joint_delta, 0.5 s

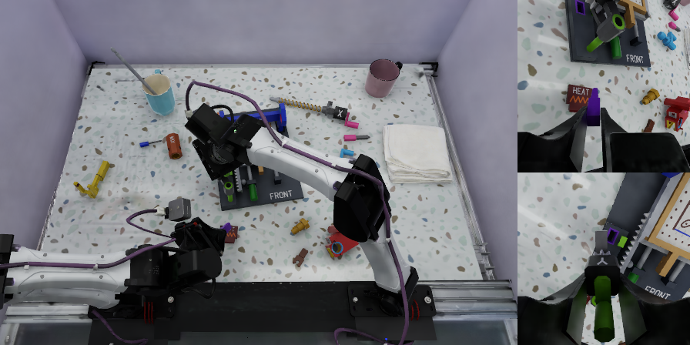R joints 56 123 113 -52 12 20, 297 101 123, 42 28 -86, 54 -84 0, 36. L joints -83 50 20 -21 -54 -83, 143 104 88, 85 -27 -46, 3 -84 55, 15. Camera -168 10 949, 48 0 -88, -1 -100 0

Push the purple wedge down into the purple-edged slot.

R501513430571505515464 L500500503500500500485
